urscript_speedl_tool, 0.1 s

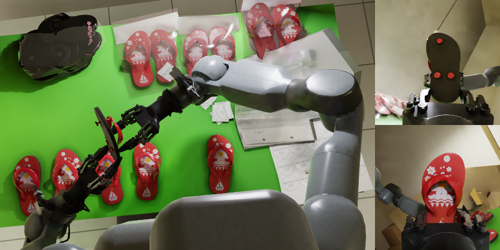R -185 1147 146, -80 -3 -60, -54 48 69, 59. L -188 1175 124, 66 -30 68, 52 -48 -71, 57. Camera 1339, 0 99 16, 100 0 0

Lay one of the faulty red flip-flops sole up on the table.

speedl(in_tool([-0.007, 0.004, 0.000, 0.00, 0.00, 0.00]), a=5) # right
rq_move(21) # right
speedl(in_tool([0.000, 0.000, 0.000, 0.00, 0.00, 0.00]), a=5) # left
rq_move(129) # left
